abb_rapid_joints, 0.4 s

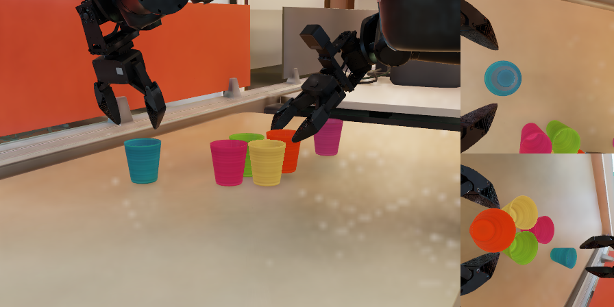R joints 23 -23 4 -128 14 34 56, 330 -119 81, 38 65 -66, 86 -50 0, 75. L joints -59 22 -61 -68 -10 37 -73, 556 77 109, 1 -35 -94, -100 0 -1, 92. Camera -171 922 321, 50 -83 -23, -86 -52 -1
T_ROB_R: MoveAbsJ [23.2,-22.7,4.0,-127.9,14.2,33.5,55.5], vmax, fine, tool0;
T_ROB_R: g_MoveTo 75.0;
T_ROB_L: MoveAbsJ [-59.0,22.0,-61.2,-68.1,-10.2,36.6,-73.3], vmax, fine, tool0;
T_ROB_L: g_MoveTo 92.3;

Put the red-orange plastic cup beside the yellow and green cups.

T_ROB_R: MoveAbsJ [23.0,-22.4,4.5,-125.7,14.2,31.5,54.7], vmax, fine, tool0;
T_ROB_R: g_MoveTo 86.9;
T_ROB_L: MoveAbsJ [-57.7,18.2,-62.1,-60.4,-10.4,32.4,-70.0], vmax, fine, tool0;
T_ROB_L: g_MoveTo 87.4;
